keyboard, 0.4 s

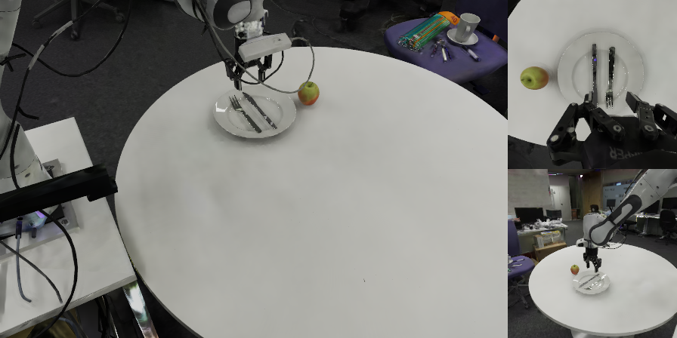R -9 724 1014, 3 100 0, -89 3 -45, 68. Camera 852, 0 73 68, 100 0 0

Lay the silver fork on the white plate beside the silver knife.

> f1 z20
